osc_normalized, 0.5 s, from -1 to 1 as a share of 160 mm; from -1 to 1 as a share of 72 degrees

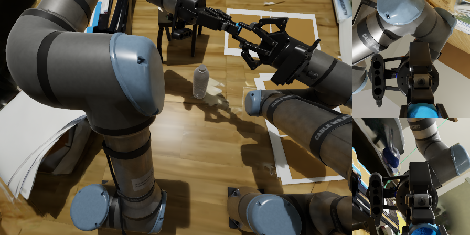R 459 -140 392, 56 83 0, 41 -28 87, 30. L 467 -127 391, -56 -83 0, 71 -48 -51, 31. Camera 80 -5 757, 34 5 -94, 5 -100 -3

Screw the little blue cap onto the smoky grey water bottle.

[0.000, 0.000, 0.000, 0.000, 0.000, 0.000, -0.59, -0.001, 0.000, 0.002, 0.000, 0.000, 0.000, 1.00]
